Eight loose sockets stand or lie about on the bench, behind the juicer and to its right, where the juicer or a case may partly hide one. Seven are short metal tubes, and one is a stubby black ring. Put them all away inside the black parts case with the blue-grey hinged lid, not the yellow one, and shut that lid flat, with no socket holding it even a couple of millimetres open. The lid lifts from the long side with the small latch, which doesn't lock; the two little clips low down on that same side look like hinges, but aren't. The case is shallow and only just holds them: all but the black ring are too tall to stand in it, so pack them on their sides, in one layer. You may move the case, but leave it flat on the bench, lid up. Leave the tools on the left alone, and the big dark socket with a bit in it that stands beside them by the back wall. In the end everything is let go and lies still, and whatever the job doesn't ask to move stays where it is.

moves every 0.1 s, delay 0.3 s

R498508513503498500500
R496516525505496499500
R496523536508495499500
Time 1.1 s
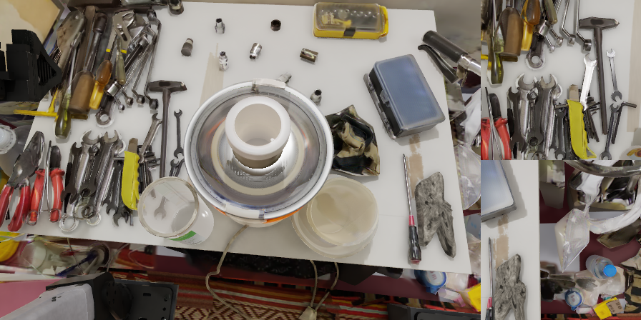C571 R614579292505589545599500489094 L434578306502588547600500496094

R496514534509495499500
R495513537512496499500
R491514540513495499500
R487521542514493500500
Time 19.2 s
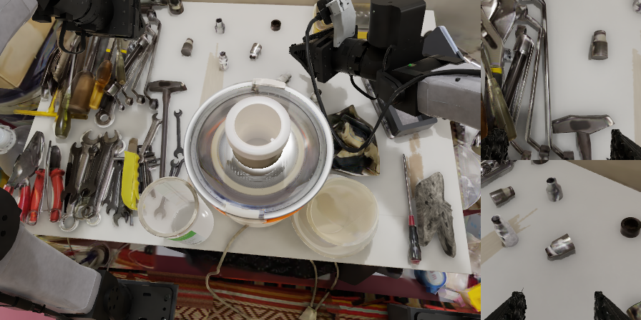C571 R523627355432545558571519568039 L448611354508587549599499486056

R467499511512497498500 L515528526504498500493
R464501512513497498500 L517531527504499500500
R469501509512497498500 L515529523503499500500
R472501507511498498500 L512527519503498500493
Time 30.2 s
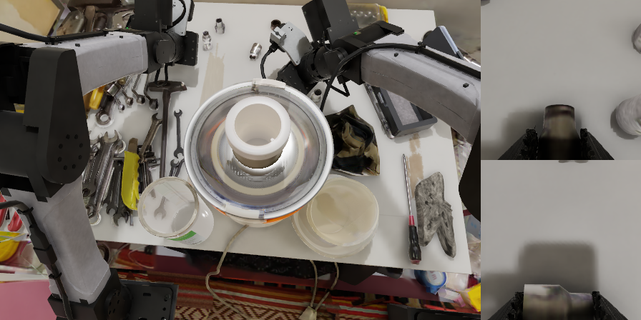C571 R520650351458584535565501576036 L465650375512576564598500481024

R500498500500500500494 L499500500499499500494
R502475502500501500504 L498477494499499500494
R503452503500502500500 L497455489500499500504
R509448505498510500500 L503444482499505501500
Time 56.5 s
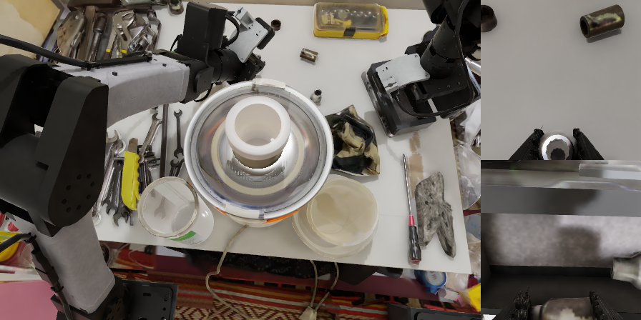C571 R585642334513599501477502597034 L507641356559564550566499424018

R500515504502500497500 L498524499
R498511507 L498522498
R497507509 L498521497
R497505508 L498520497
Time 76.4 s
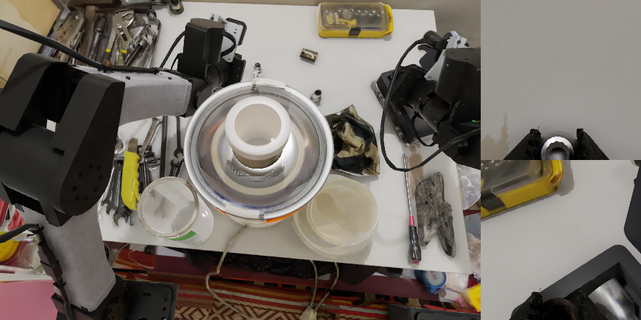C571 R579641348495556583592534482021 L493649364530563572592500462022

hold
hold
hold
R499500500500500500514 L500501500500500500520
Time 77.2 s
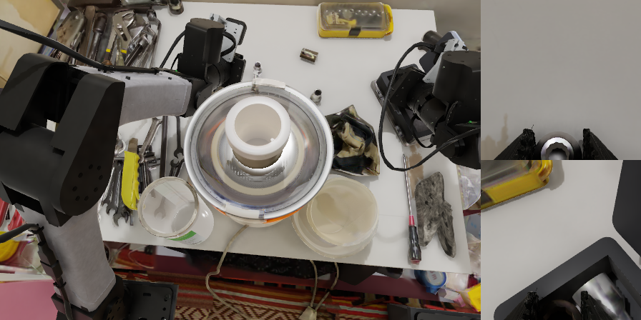C571 R580643347497557582592533480028 L493649364530563572592500462035

L499502499
L499502499
R500485500 L497490494
R500470500 L495478489
R498457500499498499500 L493467483
R496443501500497498500 L492453479
R489450509498492494500 L485446482501498499500
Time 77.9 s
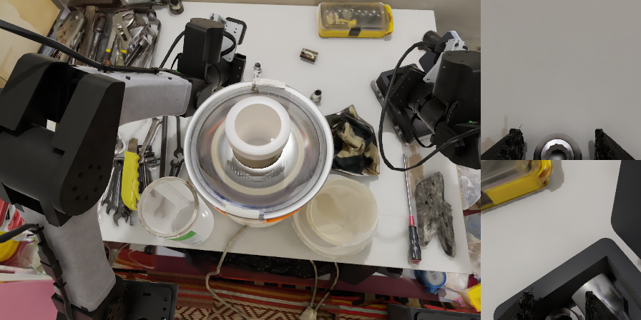C571 R580643347498557582592533480030 L493649364530563572592500462041

R483470513494488489500 L476449484499496500500
R485490509492488489500 L477465486497496501500
R483505504490487488500 L468474486494494502507
R481516502487485487500 L461478487493493502507
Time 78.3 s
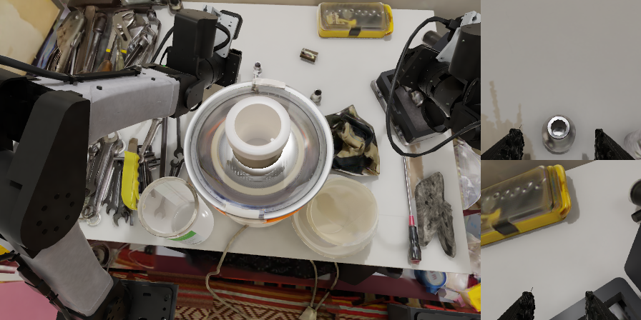C571 R579629351497555584593532482030 L491638359530563572592500462041

R478515505487484487500 L456473487493491502500
R480508504491486490500 L466473490496493501500
R480505502492486491500 L468469487496493501500
R479507502491485490500 L467468485496493501500
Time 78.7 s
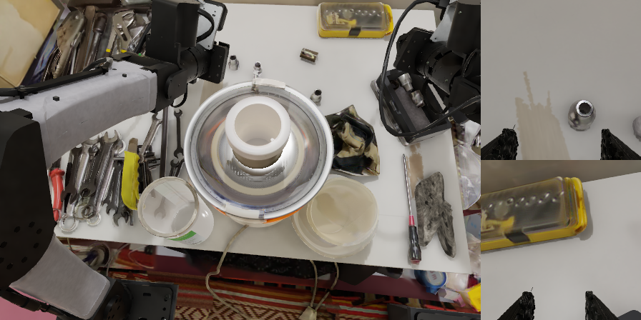C571 R576627356496559581597521489030 L483631357525567570594500467048

R476507506491483489500 L461463484495491501500
R479506502492485492500 L468464489498493500500
R478507500491485492500 L470463486498493500508
R478508500491484491500 L468465481497492500508
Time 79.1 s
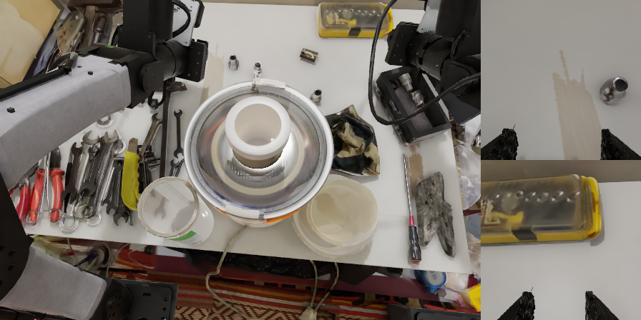C571 R572627360495563578599511497030 L473627353519571567596500473048

R475508503491482490500 L463463477496491500505
R478508499491484492500 L470464483498492500500
R478509496491484492504 L472465480498492500500
R477509496491483492500 L471467475497492500500
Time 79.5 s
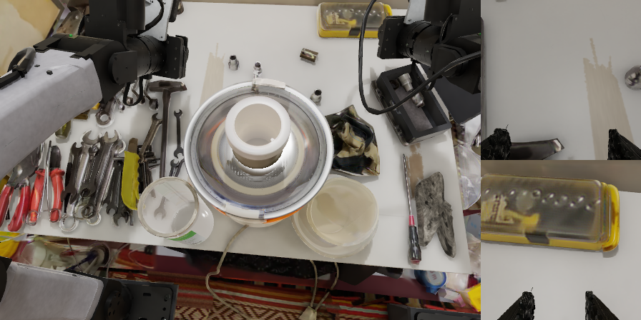C571 R568627363493566575600502507030 L464622349513575565598500479055

R475509498491482491500 L465466470496491500500
R478508496491485493500 L471468476498492500500
R475509495490482492500 L483474484499495499500
R472510496489479490500 L493482490
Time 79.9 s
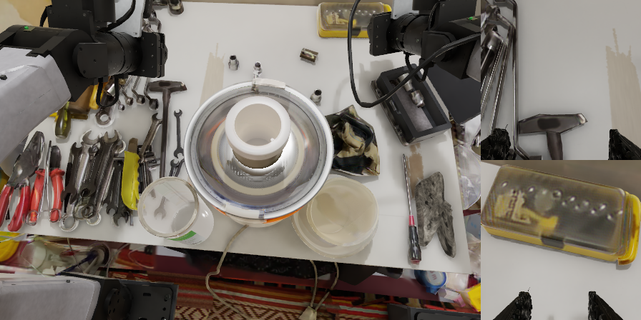C571 R564628366491570571598494518033 L456616344509577563599500486056

R468511497489475488500 L495486492
R466514493488473486500 L496485495
R466517487487472486500 L496484496502498499500
R467517485486471486500 L496483497502498499500
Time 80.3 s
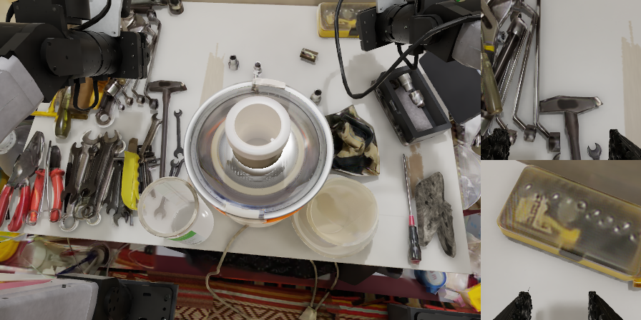C571 R559628369488573567594487531033 L451612340506579561599500490056

R469518482486471486500 L496484497502498499500
R470518480486471487500 L497486498
R473519476486472488505 L499493498
R475518474487474489505
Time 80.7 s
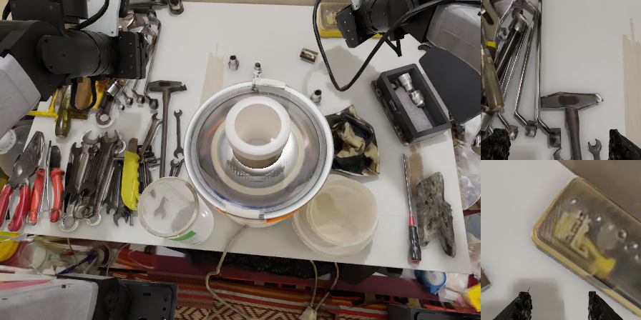C571 R550630371485578561583476551033 L450611339506579561600500491056

R479517474488477491500 L500503499
R485514476489483494500 L501502500
R487512478490485496500 L500502501
R488511479490486496500 L500502501
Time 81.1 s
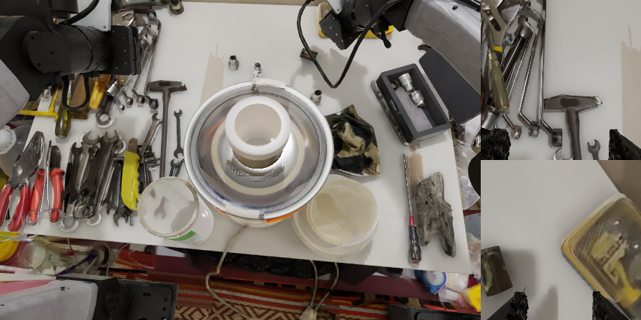C571 R543633370483583553566470569037 L450608339505578562600499492056

R486510480491486497500 L500502501
R484511479491485497500
R484512477490485497500
R485511479490487498500
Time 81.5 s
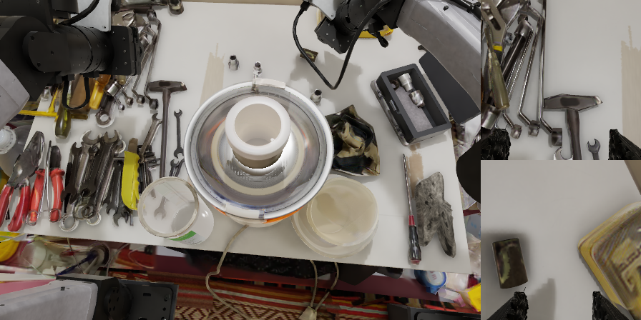C571 R541634369482586548557469576037 L450608338505578562600499492056

R489509481491490499500
R492509481491492500500
R493508481492494500500
R493507482492494501500
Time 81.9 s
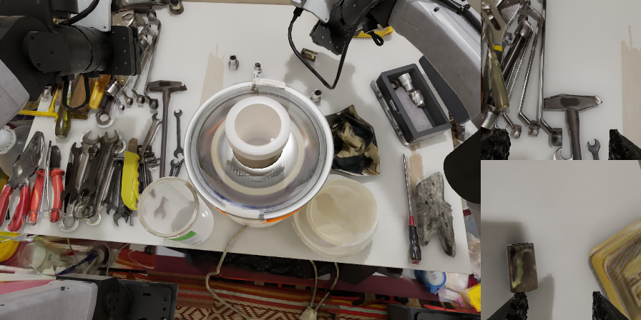C571 R538635368481587545549468581037 L450608338505578562600499492056

R493507483492495501500
R493506485493496501500
R495504489495497500500
R497503493497498500500
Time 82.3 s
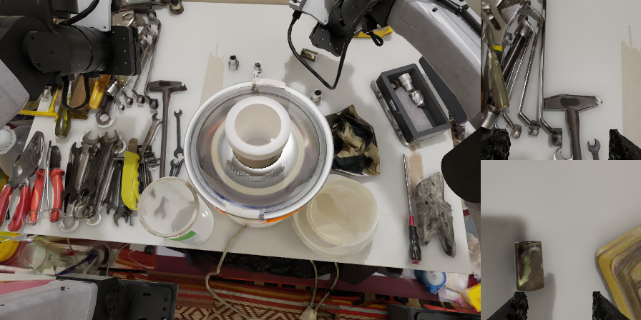C571 R538636366481588543547470583037 L450608338505578562600499492056

R500502497
hold
hold
R502501501
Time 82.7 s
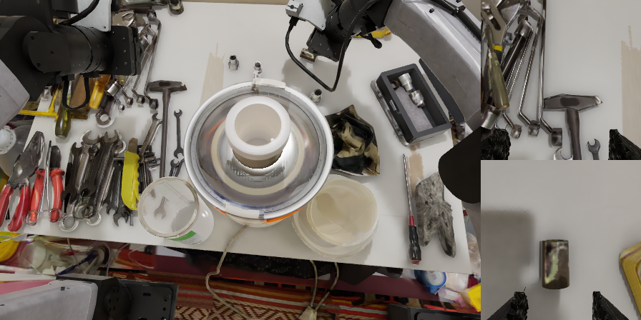C571 R536637363479590537544475586037 L450608338505578562600499492056

R502500502
R501500502
R501500502
R501500502
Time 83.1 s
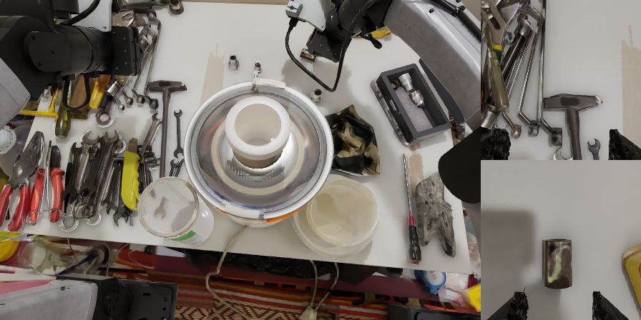C571 R536637363479590537543475587037 L450608339505578562600499492056

R502499501
R501498501
R501498501
R499508503
R498516505
R497521506
R498525508500499500500
R499526508
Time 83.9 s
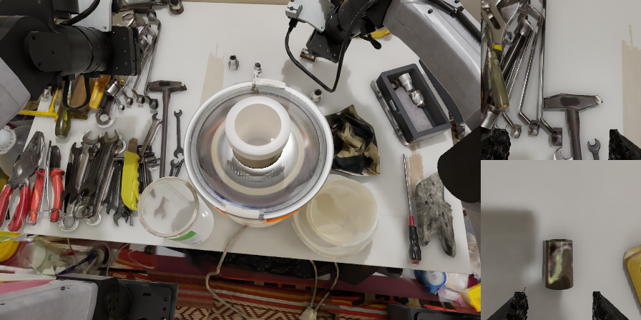C571 R536638363479591537543475587037 L450608339505578562600499492056

R500521508
R498512509503499501500
R497503510504499502500
R496504510504499502500
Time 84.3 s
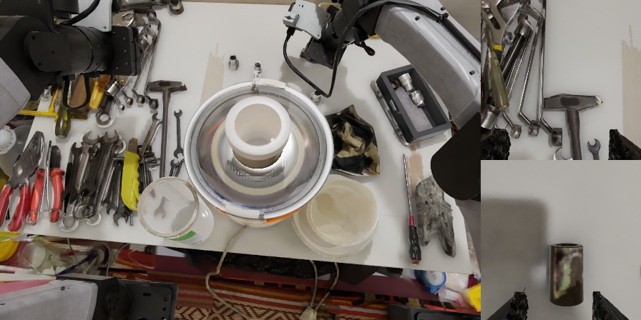C571 R536645363480592534543477587037 L450608339505578562600499492056

R497509508503499501500
R497512508
R498511506
R498509505
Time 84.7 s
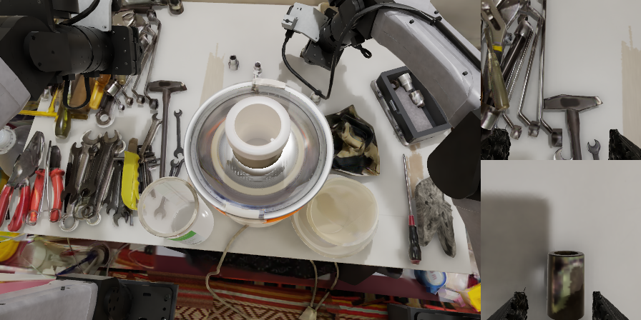C571 R535647364479591535542476587037 L450608339505578562600499492056

R499506504
R499506503
R499506503
R499506503
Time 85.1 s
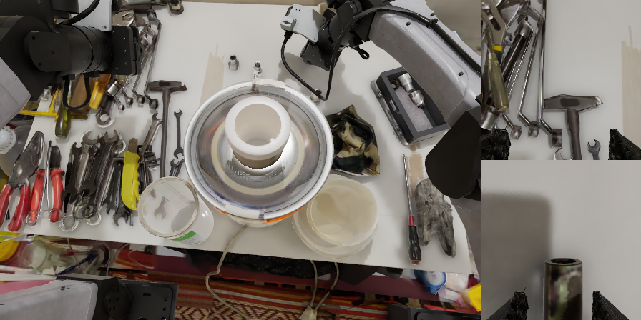C571 R535648365479591536542475587037 L450608339505578562600499492056

R499506502
R500505501
R500504500
R500502500
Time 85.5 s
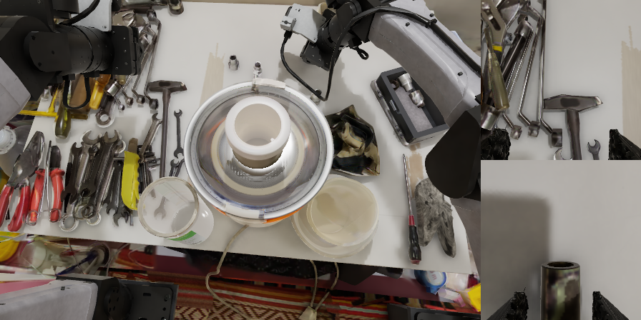C571 R535648366479590537542474587037 L450608339505578562600499492056

hold
hold
hold
hold
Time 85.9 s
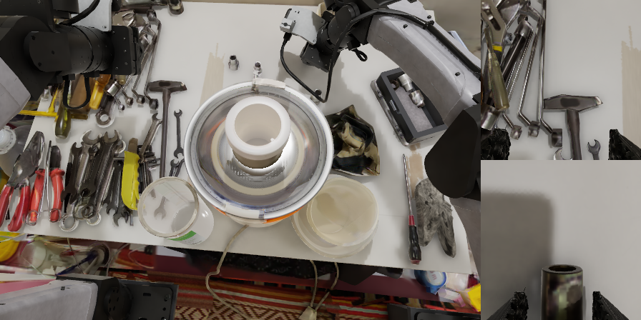C571 R535650366479590537542474587037 L450608339505578562600499492056

R500499500500500500494
R500499500500500500494
R500499500500500500488
R501499500500500500488
R500499500500500500488
R500499500500500500488
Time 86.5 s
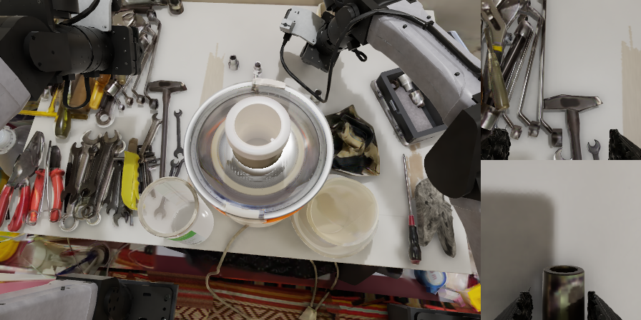C571 R535650366478590537542474587030 L450608339505578562600499492056

R500499500500500500494
R500499500500500500494
R506478494500498499494
R513458488500496498504
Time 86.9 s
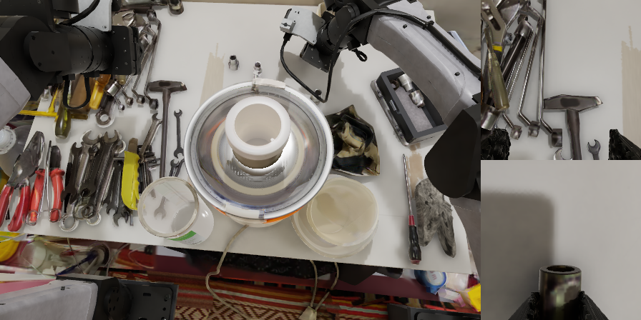C571 R535650366478590537542474587022 L450608339505578562600499492056

R529447483500490494500
R545436480501485491500
R537440485503488493500
R536448483502486493500
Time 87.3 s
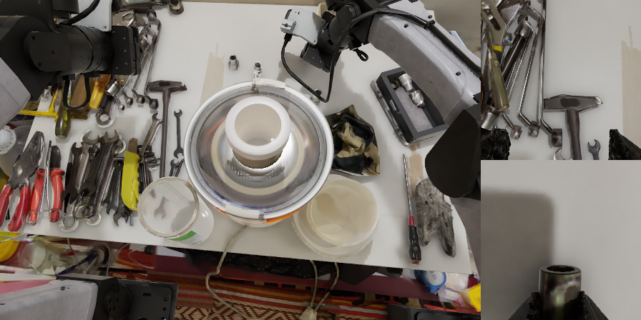C571 R536649365479591535539475589022 L450608339505578562600499492056

R533460479500484492500
R529472475497484492500
R530473471496482492500
R534470471496481492500
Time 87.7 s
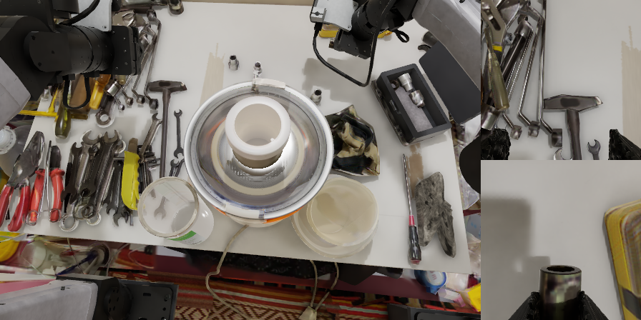C571 R550638364482592534528472592022 L450608339505578562600499492056

R532468473497483494500
R533468471497482494500
R533471467495480494500
R525474468495482495500
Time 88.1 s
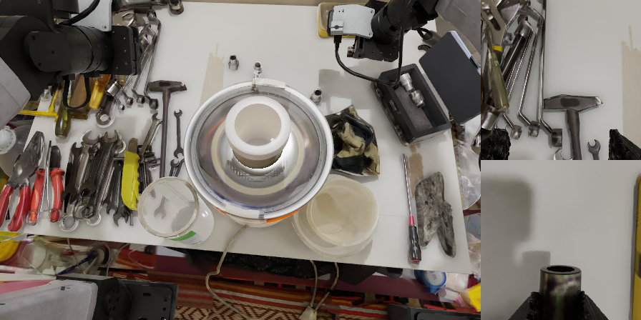C571 R559638358485595526510475596022 L450608339505578562600499492056

R525477467494482496500
R524479465493483497500
R522480465493484497500
R516478471495488498500
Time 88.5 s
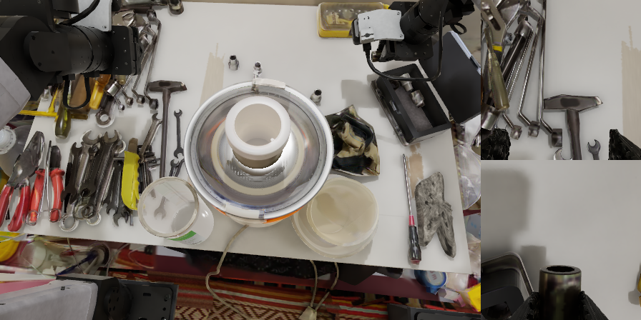C571 R570636354487597520494479598022 L450608339505578562600499492056

R512478472495489499500
R509479473495490500500
R509480473494491500500
R509480474495492500500
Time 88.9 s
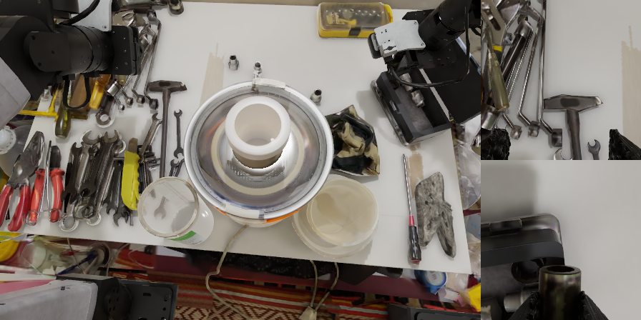C571 R577637349488599512481486597022 L450608339505578562600499492056

R508480475495493500500
R506480476495494501500
R505480475495494501500
R505480476495495501500
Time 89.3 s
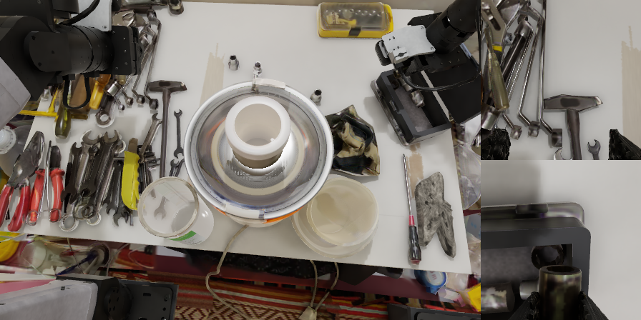C571 R580637346488599508473489596022 L450608339505578562600499492056

R504481477496496500500
R502479479497497500500
R501479480497498500500
R500477482
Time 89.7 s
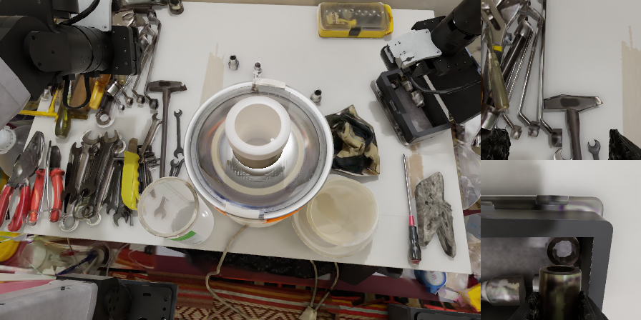C571 R582638344487599504468492595022 L450608339505578562600499492056

R500476483
R500476483
R500476483
R500479484
